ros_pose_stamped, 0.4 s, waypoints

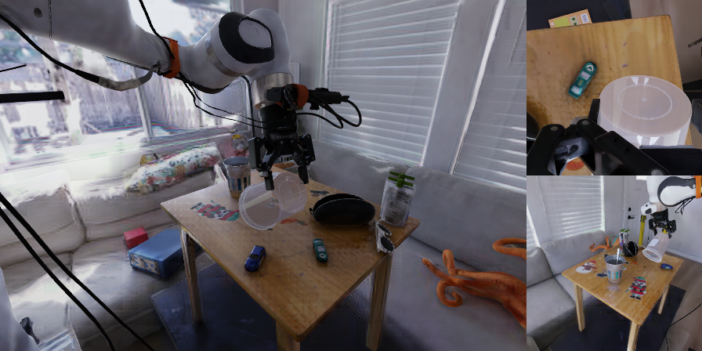R 495 -154 175, -18 -36 -92, -97 23 10, 84. Camera 126 -458 399, 65 66 -39, 71 -71 -2
pose: {position: {x: 0.4948, y: -0.1542, z: 0.1746}, orientation: {x: 0.613, y: -0.763, z: 0.085, w: 0.186}}
gripper: {position: 0.0836}

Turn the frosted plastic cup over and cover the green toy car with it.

pose: {position: {x: 0.5174, y: -0.1766, z: 0.2022}, orientation: {x: 0.523, y: -0.757, z: 0.184, w: 0.347}}
gripper: {position: 0.0440}
